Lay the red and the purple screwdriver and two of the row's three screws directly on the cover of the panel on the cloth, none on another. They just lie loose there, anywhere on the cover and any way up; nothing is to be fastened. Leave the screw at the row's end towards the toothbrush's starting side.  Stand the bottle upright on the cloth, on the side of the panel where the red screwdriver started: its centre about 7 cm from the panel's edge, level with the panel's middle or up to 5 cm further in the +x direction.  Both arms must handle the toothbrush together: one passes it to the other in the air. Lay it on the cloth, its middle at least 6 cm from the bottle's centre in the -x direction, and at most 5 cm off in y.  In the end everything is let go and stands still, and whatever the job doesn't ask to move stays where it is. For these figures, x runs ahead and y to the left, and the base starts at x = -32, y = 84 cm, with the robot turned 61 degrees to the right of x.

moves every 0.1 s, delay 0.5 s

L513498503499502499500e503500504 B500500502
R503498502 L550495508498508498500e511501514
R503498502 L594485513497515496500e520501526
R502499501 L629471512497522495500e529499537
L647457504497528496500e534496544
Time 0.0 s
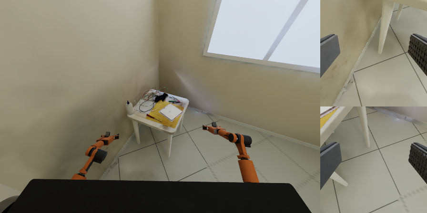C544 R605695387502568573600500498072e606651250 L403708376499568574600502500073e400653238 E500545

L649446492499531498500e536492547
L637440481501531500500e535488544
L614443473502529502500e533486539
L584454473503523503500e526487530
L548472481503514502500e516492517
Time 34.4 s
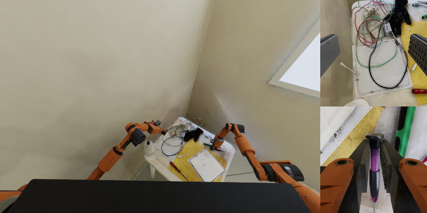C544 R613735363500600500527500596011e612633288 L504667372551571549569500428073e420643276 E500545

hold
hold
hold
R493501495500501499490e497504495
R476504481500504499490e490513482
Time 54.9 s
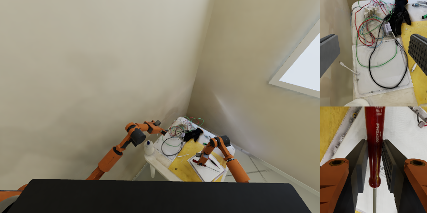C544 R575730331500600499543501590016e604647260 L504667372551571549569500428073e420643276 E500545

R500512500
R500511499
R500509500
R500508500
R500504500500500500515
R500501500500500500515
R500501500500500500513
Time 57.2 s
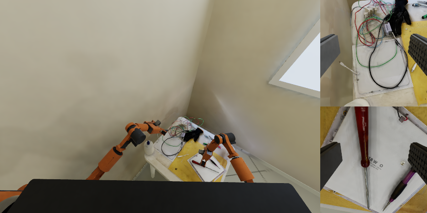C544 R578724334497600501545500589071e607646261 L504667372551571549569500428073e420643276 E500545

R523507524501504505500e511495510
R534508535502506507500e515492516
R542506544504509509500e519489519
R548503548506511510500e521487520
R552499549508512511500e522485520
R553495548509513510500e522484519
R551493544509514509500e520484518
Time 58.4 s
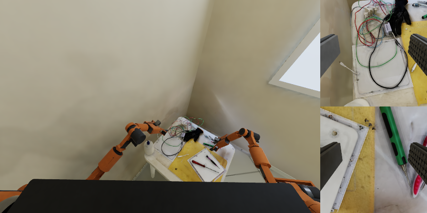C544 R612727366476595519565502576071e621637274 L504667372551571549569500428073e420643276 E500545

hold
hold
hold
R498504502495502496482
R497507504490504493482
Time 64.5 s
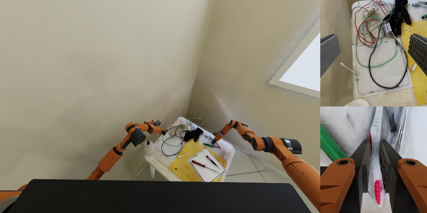C544 R622740379495600507581500559010e611612311 L504667372551571549569500428073e420643276 E500545

R489489487501495500491
R498499496
hold
hold
hold
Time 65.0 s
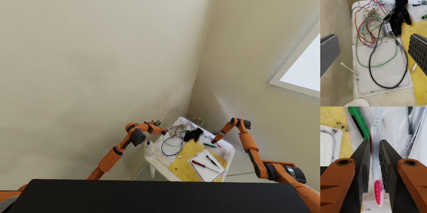C544 R613723371494600508571499570010e613632289 L504667372551571549569500428073e420643276 E500545

R498501498500498499491e499501499
R492503492500494498491e498506491
R484505484501488497491e497511482
R474507474502482496491e497517471
R464507465502478496491e496519464
R453507456502475496491e495519459
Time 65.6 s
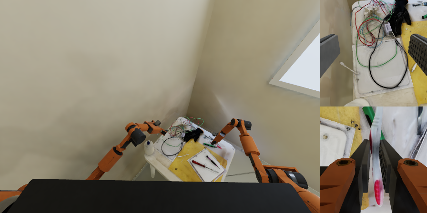C544 R611722369494600508569498572010e613635284 L504667372551571549569500428073e420643276 E500545

R445506448502473497491e495518455
R440503441501472499491e495515454
R438499438501473501491e495512455
R442496439501475502491e496509458
R450494445501479503491e497506464
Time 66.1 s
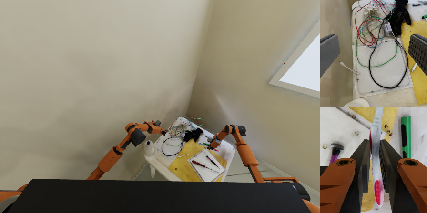C544 R601724359498599510548492588010e612641274 L504667372551571549569500428073e420643276 E500545

R462493457501485503491e498504472
R478496473500491501491e499502484
R492499489500497500491e499501494
R498500498
hold
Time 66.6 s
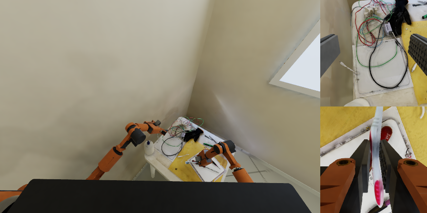C544 R566723326492599512494487599010e609648249 L504667372551571549569500428073e420643276 E500545

hold
hold
L513511491501505502500e501501498
L543538466502518505500e502503494
L571569432503531508500e502505489
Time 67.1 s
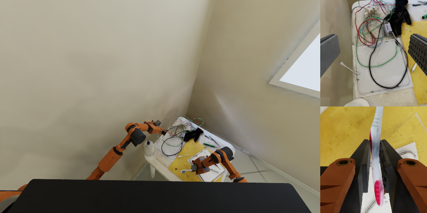C544 R557721316489599512483487598010e608649242 L504667372551571549569500428073e420643276 E500545

L578588403503537509500e503506486
L566590391503537507500e503506485
L545576401503531505500e503505487
L522548435501519503500e502503491
L507517475500507501500e501501496
L501502497
hold
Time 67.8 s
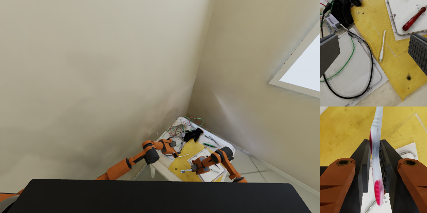C544 R557721316489599512483487598010e608649242 L533698339560575526527511404073e422645272 E500545

hold
hold
L502503500500500500483
L504505500500500500483
L505505500500500500489e514502485
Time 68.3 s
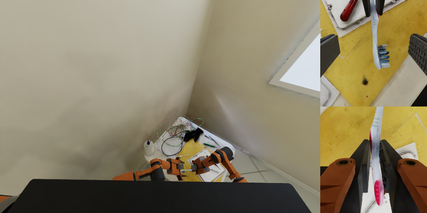C544 R557721316489599512483487598010e608649242 L542716315562578512502513401073e423646268 E500545

L505504501e516502482
L505504498
L504503499
L502502500
L502503500500500500485e507500493
L503504500500500500485e509500492
L504503500499499499490
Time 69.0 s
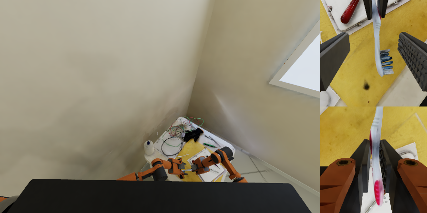C544 R557721316489599512483487598010e608649242 L544717316562578512502514401054e427646264 E500545

L503503500
L503503500
L503503500
L503503500
L503503501
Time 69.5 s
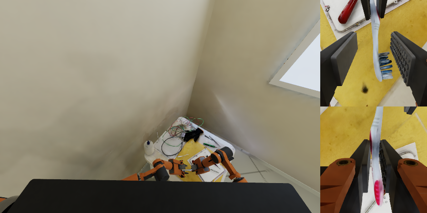C544 R557721316489599512483487598010e608649242 L545719316562578512502513401038e430646262 E500545

L503503501
L502502500
L501500500501500500461
L500500500500500500461
L500500500500500500475
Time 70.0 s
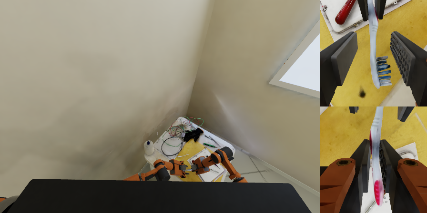C544 R557721316489599512483487598010e608649242 L546721315562577512503513401038e431646262 E500545

L501500500500500500493
L501501500500500500493
L500500500500500500493
hold
hold
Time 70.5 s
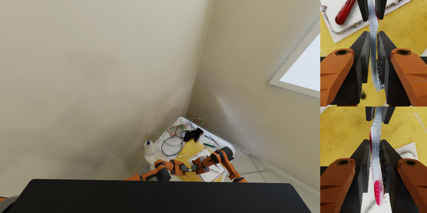C544 R557721316489599512483487598010e608649242 L547721316562578512503513401008e432645262 E500545

hold
hold
R500500500500500500521
R501500500500500500521
R501500501500500500518
R500501500500500500506
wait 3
R509485501500500500506
R518469501500500500506
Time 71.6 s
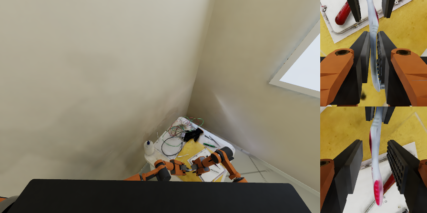C544 R557721316489599512483486598028e608649242 L547721316562577512503513401008e432645262 E500545

R526466504500500500515
R531468506500500500513
R534469508500500500522
R536469509500500500517
R537469510500500500525
R536470510500500500518
R520483505500500500511
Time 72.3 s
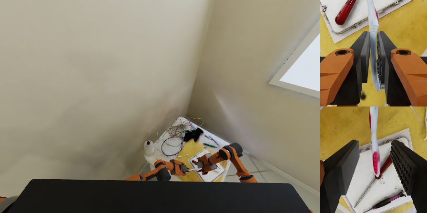C544 R564711317489599511483487598036e613648244 L547721316562577512503513401008e432645262 E500545

R505496502
hold
hold
hold
B498498494
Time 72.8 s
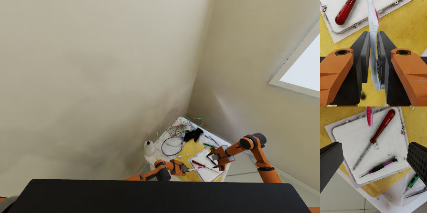C544 R584693322488599511483487598069e625643249 L547721316562577512503513401008e432645262 E500545

B495497488
B492495483
B489494481
B487493480
B487493480
B487493480
B487493480
B487493480
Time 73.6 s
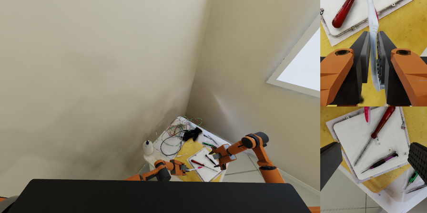C545 R588698315489599512484487598070e629648242 L551727309562577511502513401008e435651256 E500545

B487493480
B487493480
B487493480
B487493480
B487493480
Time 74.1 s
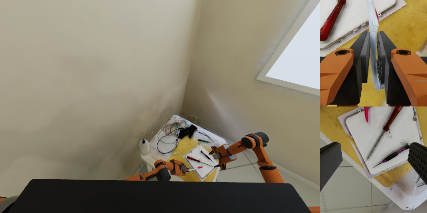C544 R586694314489599512485487598070e626644241 L549723308562577511502513401008e433647256 E500545

B487493479
B487493479
B487493479
B487493480
B487493480
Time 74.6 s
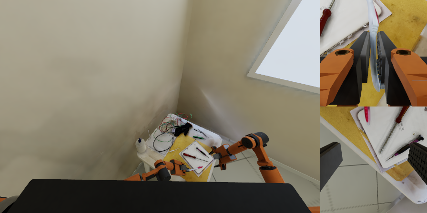C544 R589697317489599512484487598070e630647245 L552725311562577512502513401008e436649259 E500545

B487493480
B487493480
B491495485
B494496491
hold
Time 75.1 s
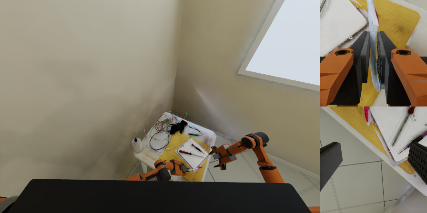C544 R589696314489599512484487598070e629645242 L551724308562577511502513401008e436648255 E500545

hold
hold
hold
hold
L501509501499501501493e504498506
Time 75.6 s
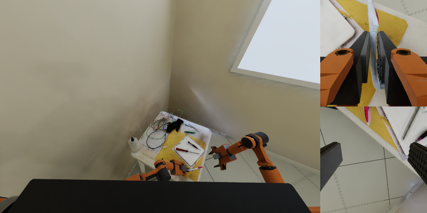C544 R587695318488599512483487598070e628645246 L550724312562577512503513401008e435647258 E500545

L501528501496502503493e510492516
L498539502494501503493e514489522
L498529503496500502493e511491517
L499511503e505496508
L500501502
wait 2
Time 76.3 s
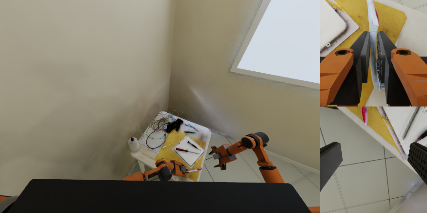C544 R587695318488599512483487598070e628645246 L550732311560580508501509400008e437646261 E500545

hold
L501502500
L502504500
L502504500
L502503500
L501502500
L501502500
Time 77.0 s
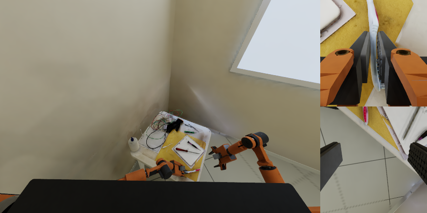C544 R587695318488599512483487598070e628645246 L549737312559581506501507400008e440643265 E500545

L501504500
L501504500
L501503500
L500504500
L500503500
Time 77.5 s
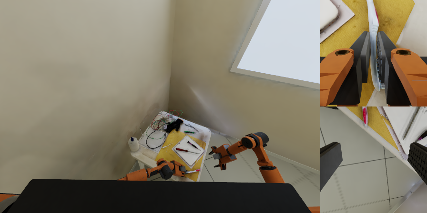C544 R587695318488599512483487598070e628645246 L550739312559581506501507400008e441643266 E500545

L500500500
L500500500
hold
hold
hold
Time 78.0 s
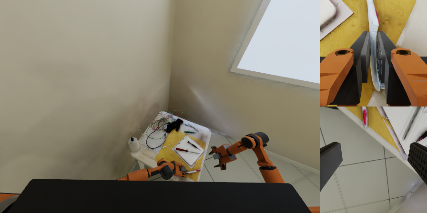C544 R587695318488599512483487598070e628645246 L551740312559580506501507400008e443642267 E500545

L500499500
L500499500500500500517
L500500500500500500517
L500500500500500500514
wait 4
L488484500500499500500
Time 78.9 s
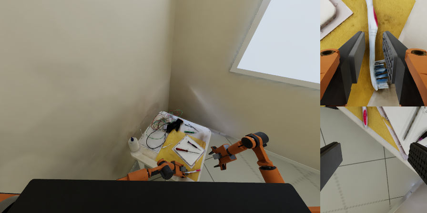C544 R587695318488599512483487598070e628645246 L551740312559580506501507400021e442642266 E500545

L476467501499498501500
L469465505498495502511
L467466510498492502511
L464467513498490503518
L462467516497488503513
L462467517497488503519
L462467518497488504513
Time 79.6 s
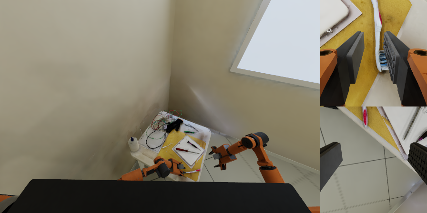C544 R587695318488599512483487598070e628645246 L544730314558581507504506400024e435646263 E500545

L463467518497488504518
L465467517498489503513e487500510
L469471515498491502514e486499514
L471475515498493502509
L485486508499496501505
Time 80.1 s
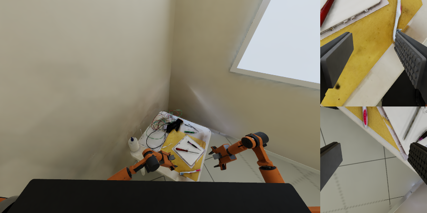C544 R587695318488599512483487598070e628645246 L525711322552584514525501403050e425650258 E500545

L497497502
hold
hold
hold
L486502510499496502500e498499504
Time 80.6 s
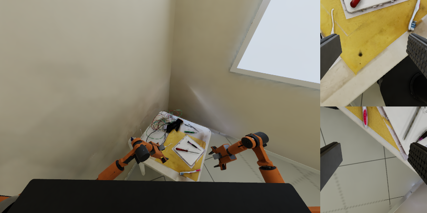C544 R587695318488599512483487598070e628645246 L508696330544588519542499409070e420649262 E500545

L449504535496485506500e492497514
L408502558493472510500e486493524
L383495564491464512500e484490531
L381487554491462510500e484488531
L401483537493467507500e486489525
L438487520496479504500e491493516
L478495507499493501500e496498505
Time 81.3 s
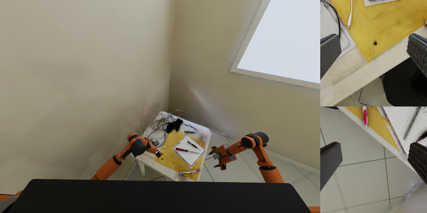C544 R587695318488599512483487598070e628645246 L492696340535591522557497418071e418648266 E500545

L497499501
hold
hold
hold
L497506500500500500496
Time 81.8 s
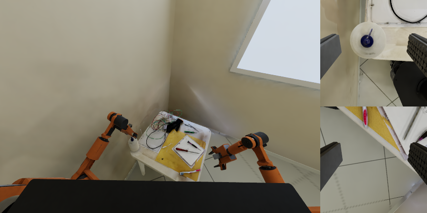C544 R587695318488599512483487598070e628645246 L444690362510597523592500460071e411643279 E500545

L494511501
L493510501
L496511500500500500487
L498513500500500500488e490502498
L498508500500500500493e490500500
L499508500500500500492
L500512500500500500492
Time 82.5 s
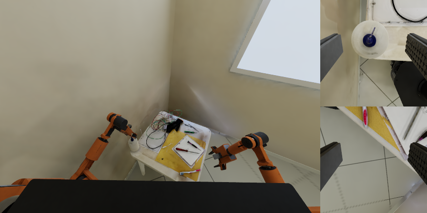C544 R587695318488599512483487598070e628645246 L443692362510597522592500460068e410644278 E500545

L500509499500500500494
L500508500
L500512500
L500511500
L499509500
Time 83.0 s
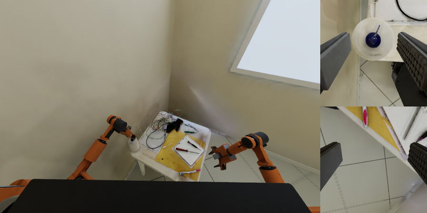C544 R587695318488599512483487598070e628645246 L442698362510597522592500460049e407644277 E500545

L500505500500500500460
L500502499500500500460
L500500500500500500467e496499502
L500500500500500500479e496499503
L499501500500500500479
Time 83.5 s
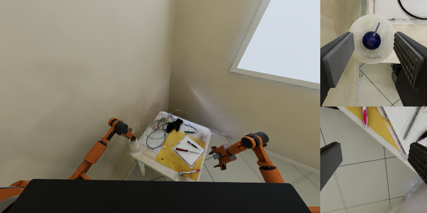C544 R587695318488599512483487598070e628645246 L442703362510597522592500460045e406645275 E500545

L500501500500500500479
L504489498
L508478497500501500490
L517473494500503500490
L525470491500504500490
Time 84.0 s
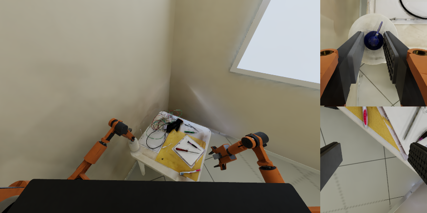C544 R587695318488599512483487598070e628645246 L442704362510597522592500460022e406645275 E500545

L531469489500504500490
L534468487500504500490
L531471488500504500490e510493513
L528475490500503500490e505493515
L514487496
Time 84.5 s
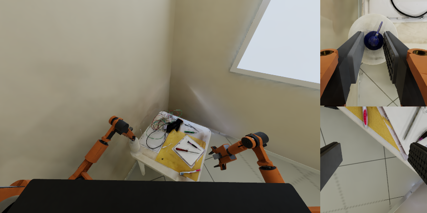C544 R587695318488599512483487598070e628645246 L446696359510597521591500458022e408644277 E500545

L503497500
hold
hold
hold
L509504498500501500490e503501498
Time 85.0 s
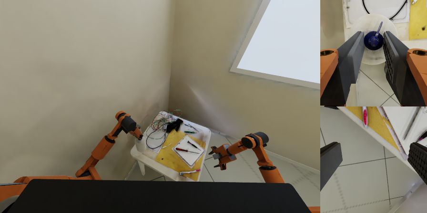C544 R587695318488599512483487598070e628645246 L462681353511597520588500452022e416641283 E500545

L532514491499504500490e515501497
L560524482497507499490e529500494
L582530473497510499490e541497492
L595529465498512500490e548494490
L597525460500513500490e551490489
L592517460502513499490e548488488
L579511463502512499490e543487490
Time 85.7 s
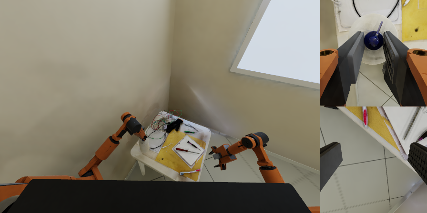C544 R587695318488599512483487598070e628645246 L472684351512597519585500448022e421640282 E500545

L560505472503510500490e535488490
Re500503501 L533500485503506500490e532498479
Re500509503 L512499495e528514466
R500502499e503515507 L503498498e527522466
R501505500e502522508 Le527527468
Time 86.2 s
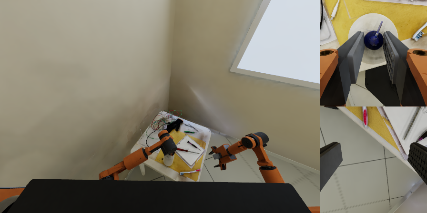C544 R587695318488599512483487598070e628644246 L521698330516598514572498430022e443636278 E500545

R500506500e503523509 Le527528469
R500505500e504523510 Le527528469
R500504500e504523510 Le527528469
R500502500e505523511 Le527528469
Re505522512 Le527528469
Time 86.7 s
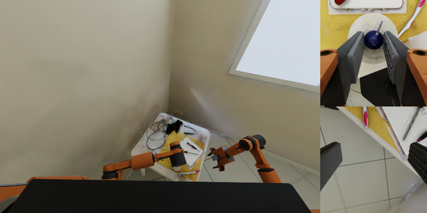C545 R587698320488599511483487598070e627644245 L533704327519597516566499425022e446631286 E500545

Re505522512 Le527528469
Re505522512 Le527528469
L501506500500500500490
L501511499
L501510499
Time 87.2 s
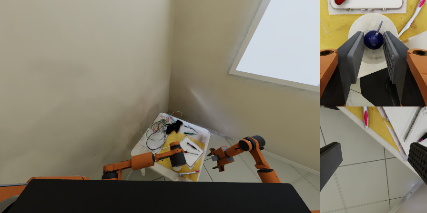C545 R587699320488599511483487598070e627644245 L534704327519597516566499425022e446631286 E500545

L501508500
L500506500
L500504500
L500502500500500500526
L500501500500500500526
L500500500500500500523
L500499500500500500506
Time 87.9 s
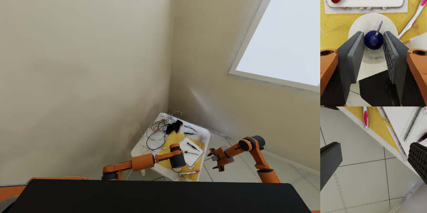C545 R587699320488599511483487598070e627644245 L534708327520597516566499425022e446632285 E500545

hold
hold
hold
L498482500
L495464501
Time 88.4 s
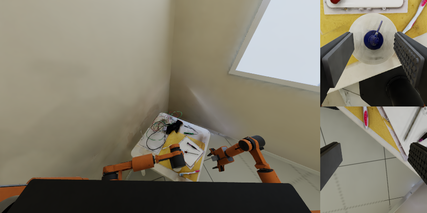C545 R587699320488599511483487598070e627644245 L534709327520597516566499425046e446632285 E500545

L488462503500500500508
L482465505500500500508
L474470507500500501515e492507494
L469472508500500500511e491508492
L468474506499499500516
L468473508500500500511
L482484505500500500507
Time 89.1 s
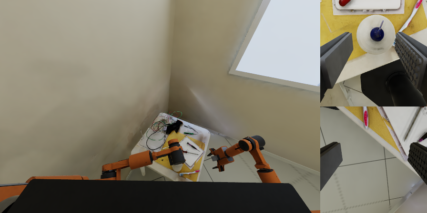C545 R587699320488599511483487598070e627644245 L532697327520597516566499425048e445631286 E500545

L495497502
hold
hold
hold
hold
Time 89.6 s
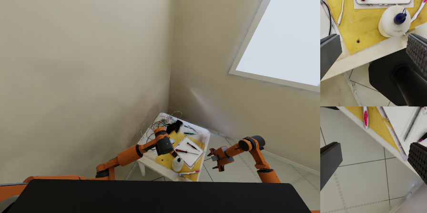C545 R587699320488599511483487598070e627644245 L516682331520597516565499424070e438634287 E500545

hold
hold
hold
hold
hold
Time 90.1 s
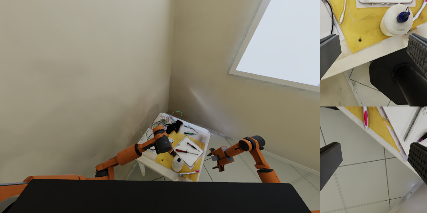C545 R587699320488599511483487598070e627644245 L515681332519597515566499425071e437634288 E500545

hold
hold
hold
hold
